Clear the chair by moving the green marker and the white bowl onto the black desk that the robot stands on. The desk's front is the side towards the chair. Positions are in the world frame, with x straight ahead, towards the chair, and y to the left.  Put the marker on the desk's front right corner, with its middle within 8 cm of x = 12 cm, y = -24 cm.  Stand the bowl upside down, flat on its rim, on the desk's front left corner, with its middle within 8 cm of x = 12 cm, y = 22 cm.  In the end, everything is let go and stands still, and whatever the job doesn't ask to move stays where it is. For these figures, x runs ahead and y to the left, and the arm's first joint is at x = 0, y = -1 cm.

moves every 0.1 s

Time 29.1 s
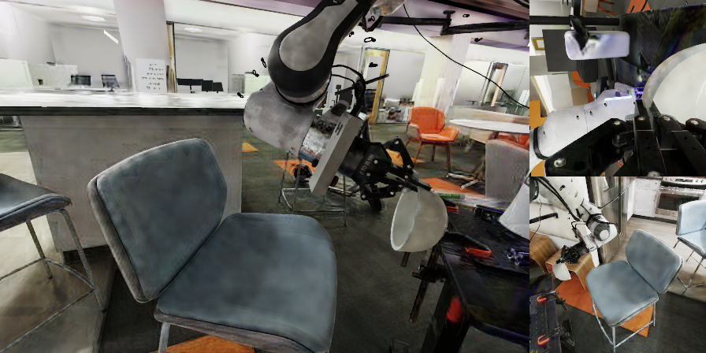C520 R574539352591528468474596510007e592434390

R518489474492503482494
R522491473492503481494
R519492477493503483494
R524496475493503482494
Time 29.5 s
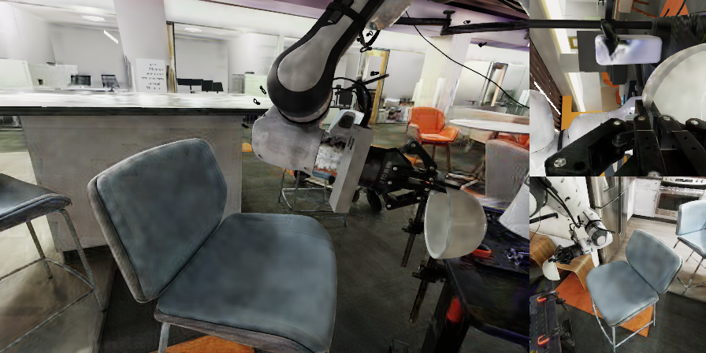C520 R581536346594511467490599504007e589438390

R529497473493503480494
R525497476494504482494
R529501476493503481494
R531505475492503479494
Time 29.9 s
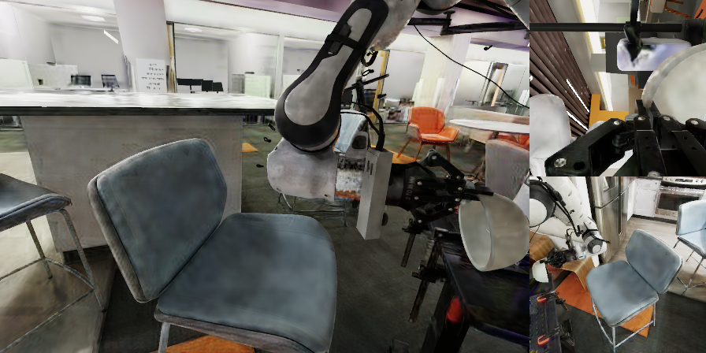C520 R590535340594493467507600498007e585444390

R524504480493503483494
R524510480493504482494
R522513482494504482494
R515511485495504485494e486532498
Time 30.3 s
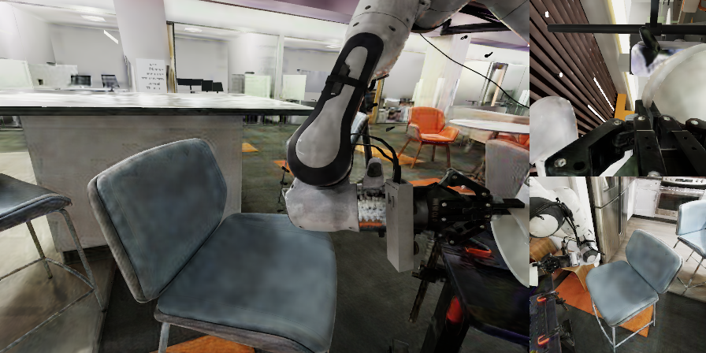C520 R599538336592476468522597492007e581452391

R512514488496503486494e485535497
R509515489496503487494
R505514491496503489494
R501514492496503490494
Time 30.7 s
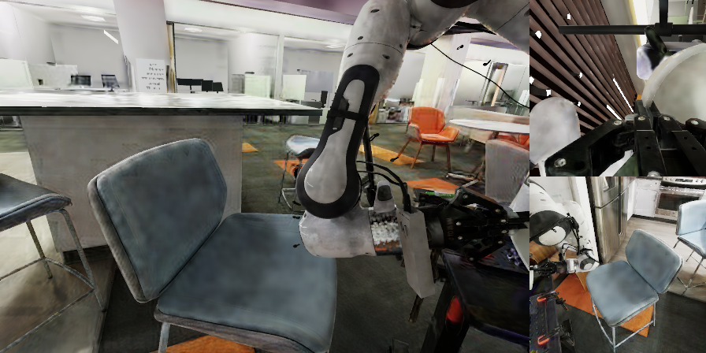C520 R604542334589466469533594489007e578460391

R498514493496504492494
R496513494496504493494
R495512495497503494494
R495512495497503495494
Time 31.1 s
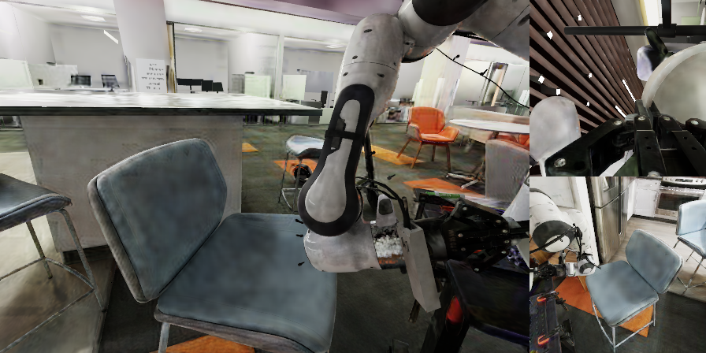C520 R605545333587460469538592487007e577466391

R495512495498503496494
R496512495498503497494
R496509496499503498494
R495507497499503498494
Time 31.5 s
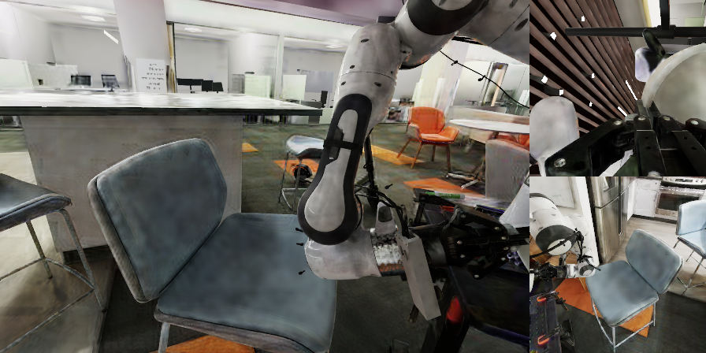C520 R605547333586459469539591487007e576470391

R495505497499502499494
R495504497
R496503497
R496503497498502499494
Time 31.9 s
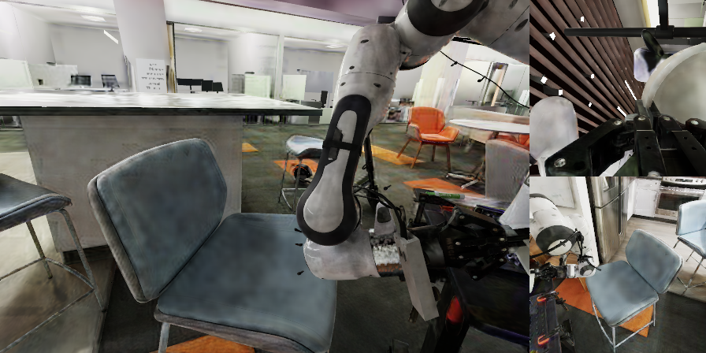C520 R605548333586459469539591487007e576470391

R497502497498502498494
R498502498498502498494
R499501498
hold
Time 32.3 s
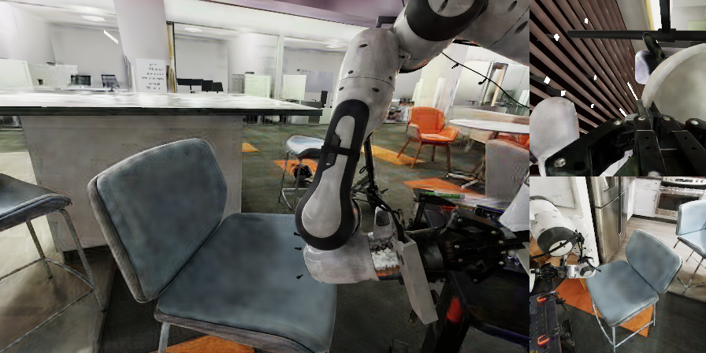C520 R604549332585457468540590485007e575472390

hold
hold
hold
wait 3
R499500502501500501514
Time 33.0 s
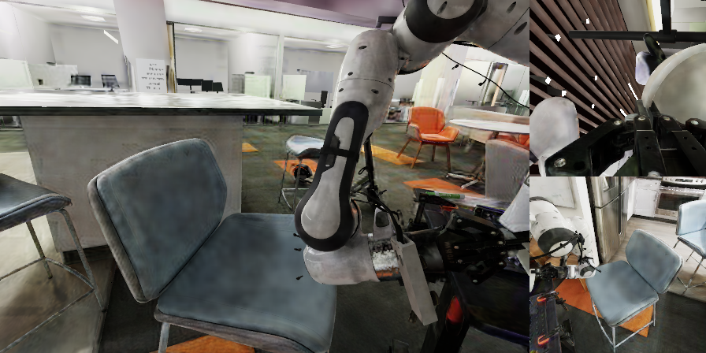C520 R604549332584457468540590484007e575472390

R498501503501500501509
R495504504504500508508
R492509504507500517500
R491514505510500524500
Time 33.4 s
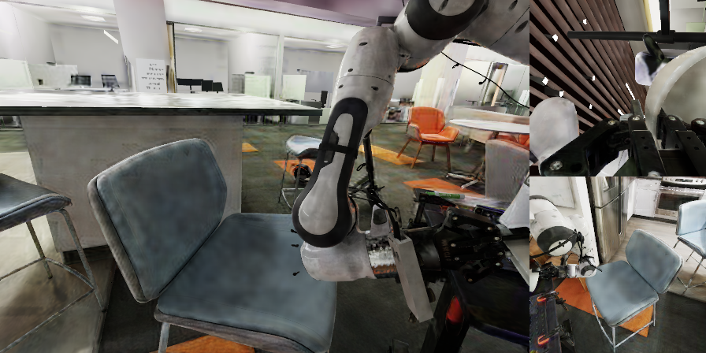C520 R602549332586460467537592486015e576470390

R491517506512500529500
R494517508512499531500
R498517509512498532500
R501517509512497532515
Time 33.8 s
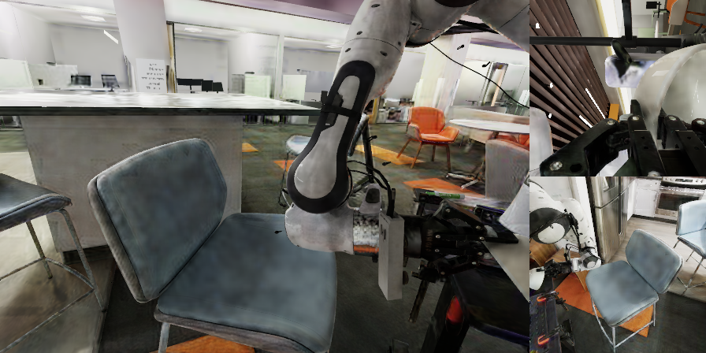C520 R597552332591485462514599494017e579457389

R502518509513497532515
R503522509513497533527
R505522509513497532518
R508523509513497531532
